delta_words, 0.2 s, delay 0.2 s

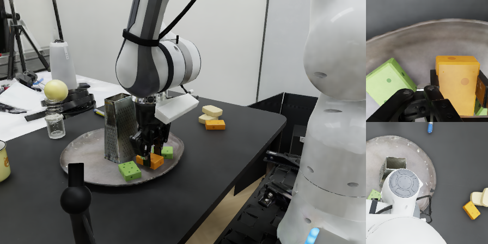R -78 395 664, 2 100 -1, -56 0 -83, 40. Camera 427, 0 40 92, 100 -1 0

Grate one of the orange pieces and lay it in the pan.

R right 2 down 9 away 1 cw 2 tipleft 1 close 39
